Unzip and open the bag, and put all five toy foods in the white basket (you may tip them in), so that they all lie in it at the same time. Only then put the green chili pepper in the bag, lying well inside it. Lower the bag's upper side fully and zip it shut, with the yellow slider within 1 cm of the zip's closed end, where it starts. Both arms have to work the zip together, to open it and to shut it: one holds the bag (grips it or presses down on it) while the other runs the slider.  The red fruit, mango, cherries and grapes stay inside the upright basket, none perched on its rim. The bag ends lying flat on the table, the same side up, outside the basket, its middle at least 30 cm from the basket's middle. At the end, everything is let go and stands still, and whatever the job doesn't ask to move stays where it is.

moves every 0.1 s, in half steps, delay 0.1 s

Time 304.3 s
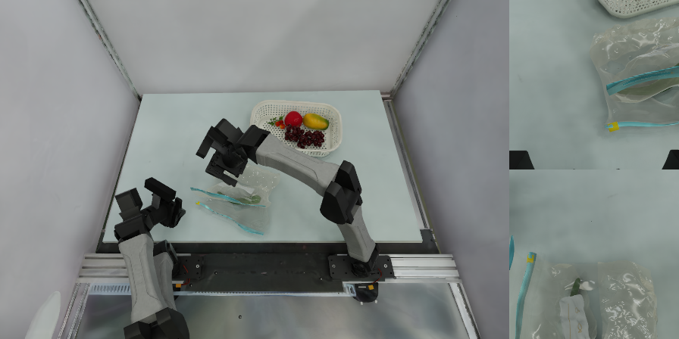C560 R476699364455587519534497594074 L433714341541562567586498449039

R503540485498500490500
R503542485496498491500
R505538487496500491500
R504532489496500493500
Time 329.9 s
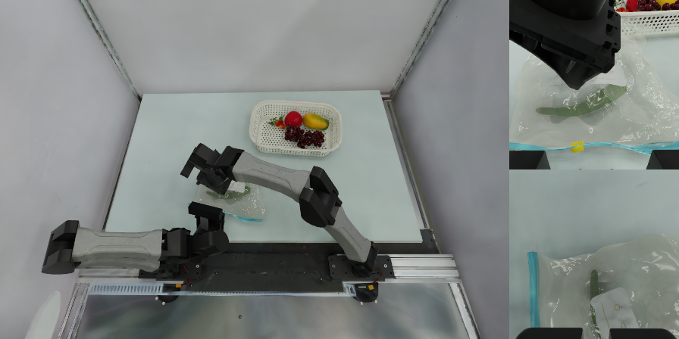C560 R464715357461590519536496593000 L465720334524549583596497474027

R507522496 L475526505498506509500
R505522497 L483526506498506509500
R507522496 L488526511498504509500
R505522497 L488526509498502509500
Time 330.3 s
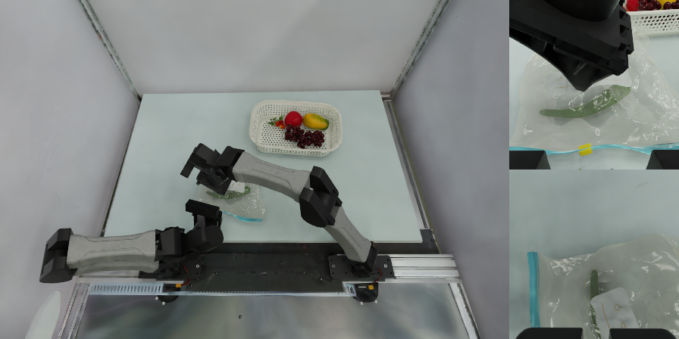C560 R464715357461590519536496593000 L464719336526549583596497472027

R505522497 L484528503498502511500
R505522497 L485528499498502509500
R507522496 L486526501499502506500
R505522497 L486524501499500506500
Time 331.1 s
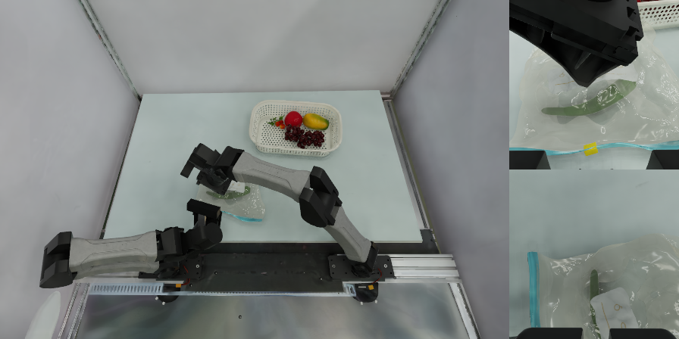C560 R464715357461590519536496593000 L463723337524551582596501471027

R505522497
R505522497
R505522495
R505522497
R505522497
R505522497 L499498504500492500500
R505522497 L497498507500482500500
R507522496 L498494511500478498500
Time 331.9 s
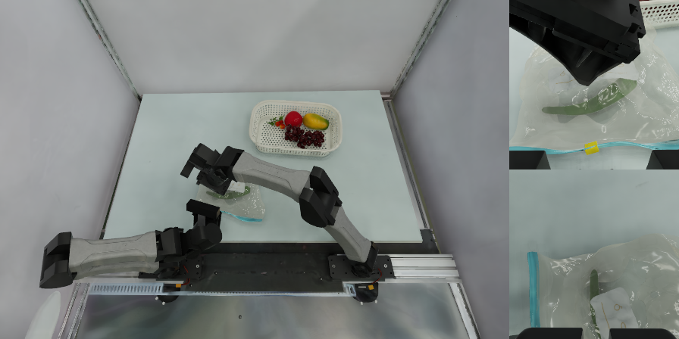C560 R464715357461590519536496593000 L462724337522552582596502473027

R505522497 L501486514503474495500
R507522496497500495500 L510474518504480491495
R505522497 L515470523506486489495
R505522497 L517470523506492489500
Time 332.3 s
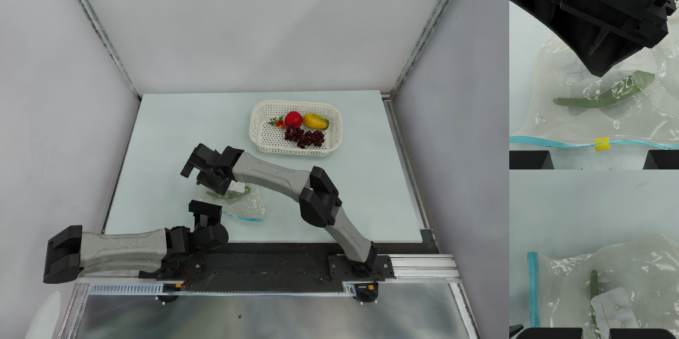C560 R464715357461590519536496593000 L460726338514553583598504481019

R505522497 L517472523505496493500
R505522497 L513478516
R507522496497500495500 L512480510
R505522497 L516482507502502498495
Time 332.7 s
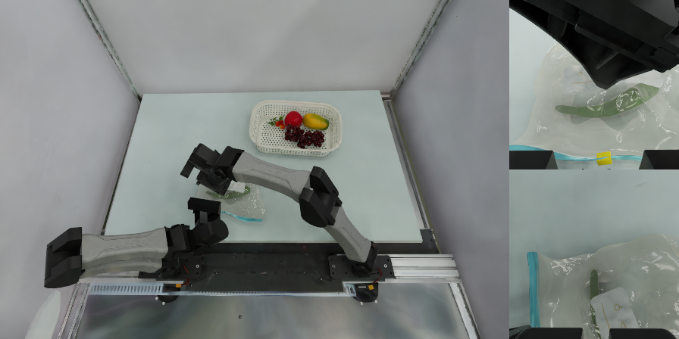C560 R464715357461590519536496593000 L460725340512552585599503484021

R505522497 L516480509501500496495
R505522497497500495500 L516482509501500496493
R507522496497500495500 L516482509
R505522497 L516480507501502496495
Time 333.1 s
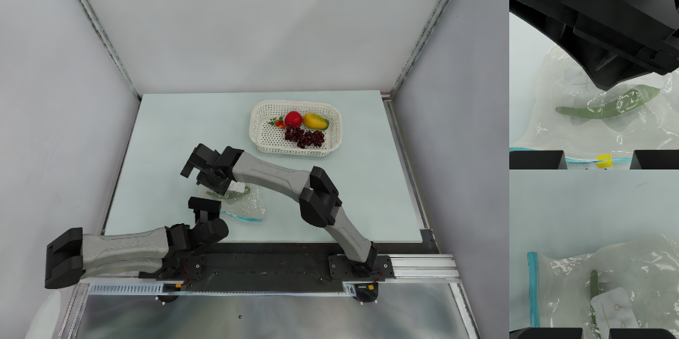C560 R464715357461590519536496593000 L461725341512552585599503484008

R505522497497500495500 L513482505
R505522495497500495500 L515480505
R505522495495500495500 L515480505
R505522495495500495500 L515480505
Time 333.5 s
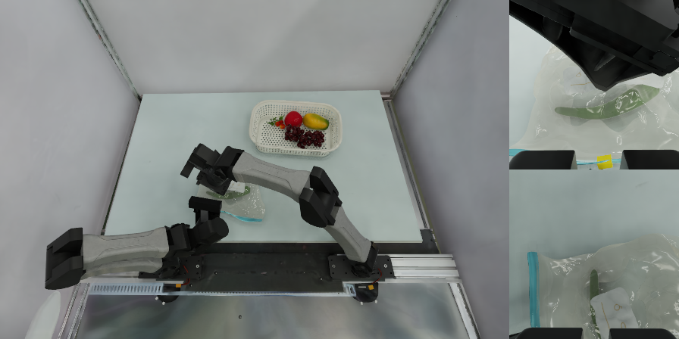C560 R464715357461590519536496593000 L461725341513552584599503483007

R505522497 L511482506
R505522497 L508484507
R505522497 L504484507504496497500
R505520497 L504486507505496497500
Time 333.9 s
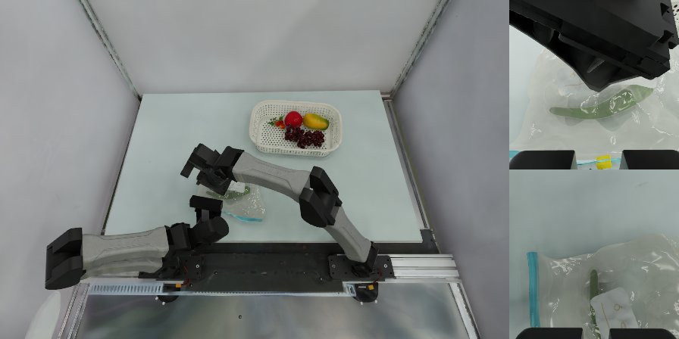C560 R464715357461590519536496593000 L462725340515553583598502482007

R505520497 L502486508505496497500
R505522497 L502486508505496497500
R505522497 L502486508505496497500
R505522497 L502488508505496497500
R505522497 L501488506505496497500
R505522497 L501488506505496497500
R505522497 L501488506505496497500
R505522495497498495500 L499490506504496497500
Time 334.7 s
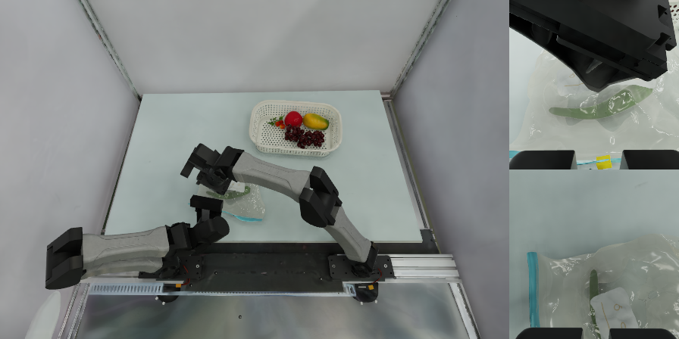C560 R464714357461590519536496593000 L462724340514553583598502482007

R507522494495498495500 L499490506
R507524492495498495500 L501492504
R506526491493498495500 L500496502
R506528491493498495500
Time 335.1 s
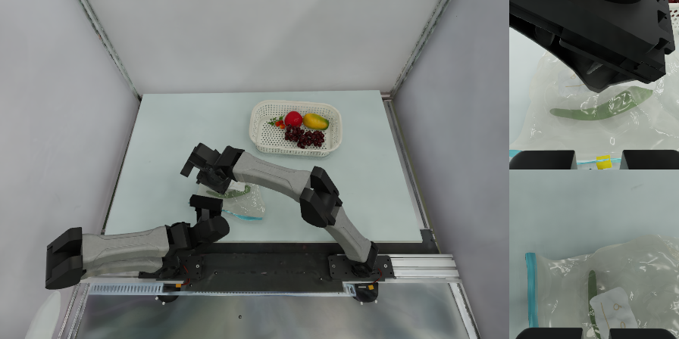C560 R464714358461590521537494593000 L462723341514552584599502483007

R506528489491498496500
R508530488491498494500
R507530486491498494500
R507530486491498494500
R508530488491498494500 L500500492
R508530488491498494500 L501500485
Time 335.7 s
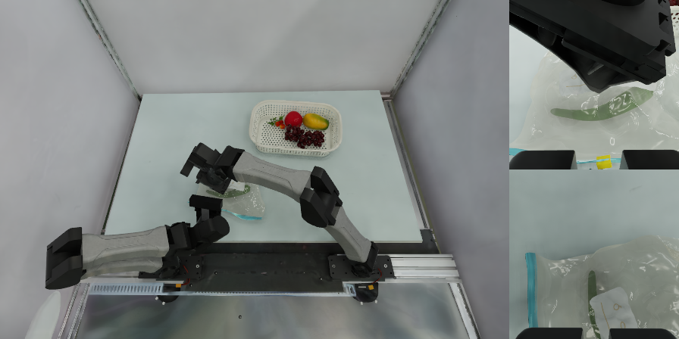C560 R464713358461589522537494593000 L462723341513552585599501484007

R508532488491498494500 L500500482500500500508
R508534490491498494500 L502500481500500500508
R507532492493498495500 L492528471491504508513
R505534495493498495500 L482552465485508517509
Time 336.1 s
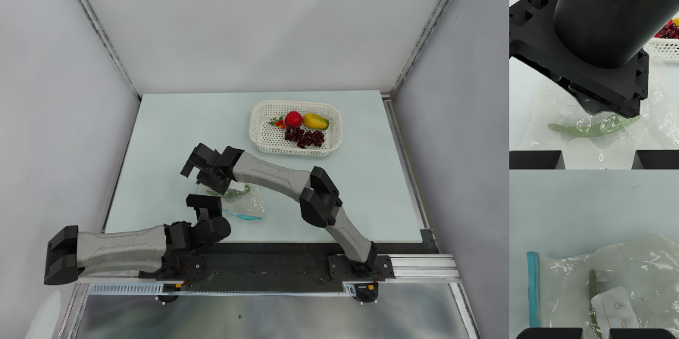C560 R464714358461590521537494593000 L465715342513543589599495488019

R505534495493498495500 L485556466483510518505
R505534495493498495500 L488556472481510516500
R505534495491498496500 L486560472481512518500
R505534495493498495500 L484564473480512521500
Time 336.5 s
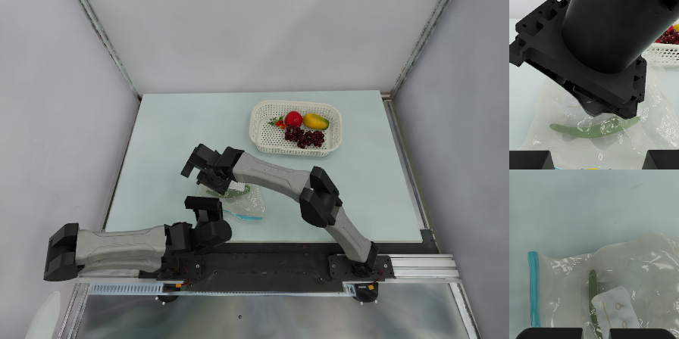C560 R464715358461590521537494593000 L465713341512542590599493490024

R505534493493496495500 L482566471480514521500
R505534493493496495500 L484566471480514521500
R505534493491496496500 L486562472481514518500
R505534493491498494500 L487556476483512516500
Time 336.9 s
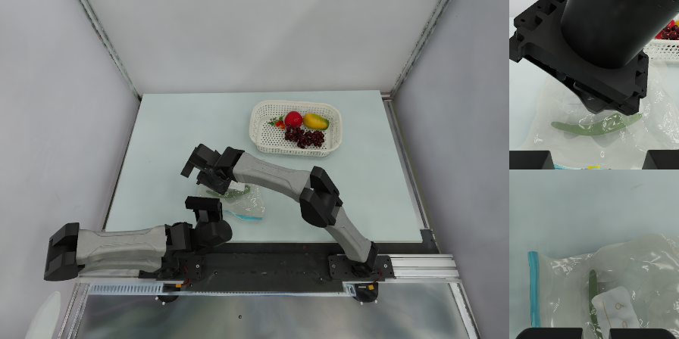C560 R464715358461590521536494593000 L464715341512544589599496489024

R505534493491498494500 L492542481486510511500
R505534493493498495500 L499522488491506506500
R503534493493498495500 L500512492495504503500
R505534493491498494500 L499504496
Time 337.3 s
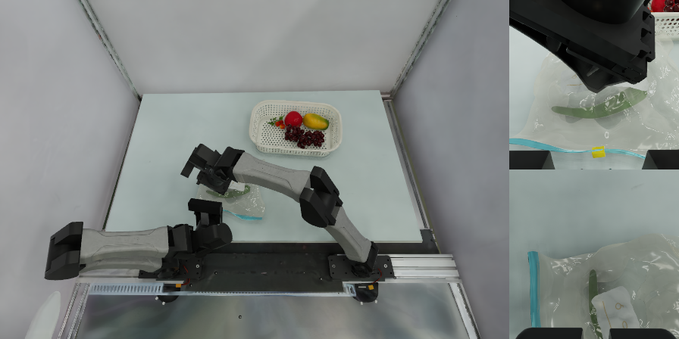C560 R464715358461590521536494593000 L463721338513551585599501485024

R505534493491498494500
R505534493493498495500
R505534493493498495500
R505534493491498494500 L502498508
R505534493491498494500 L505496513
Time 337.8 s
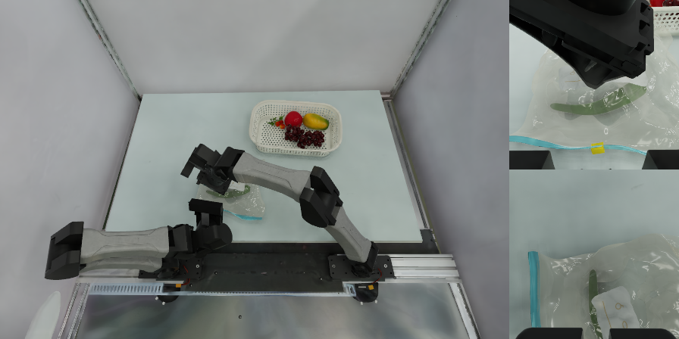C560 R464715358461590521536494593000 L463722338513552585599501484024

R505534493493498495500 L504498511
R505534493493498495500 L502498512
R505534493491498494500 L503500514
R505534493491498494500 L504500518
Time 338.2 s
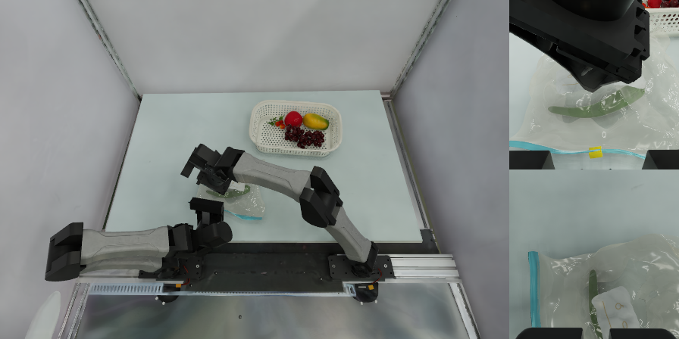C560 R464715358461589521536494593000 L464721339514551585599501483024

R503534493492498493500 L502502518
R505534493492498493500 L499502513
R505534493491498494500 L500502508
R505534493491498494500 L501500504
